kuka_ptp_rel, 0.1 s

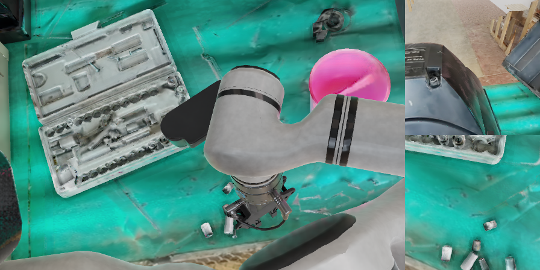R joints 28 88 -137 -117 -132 -90 223, 193 -201 48, 1 0 -100, 44 -90 1, 18. L joints -52 -110 54 111 163 105 -179, 524 219 368, 81 -13 -57, -16 -99 0, 62. Camera -31 -198 850, 40 8 -91, -11 -99 -13

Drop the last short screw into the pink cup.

R: PTP_REL {A1 -0.48, A2 3.23, A3 -1.20, A4 -2.16, A5 -2.52, A6 -3.37, A7 6.61}
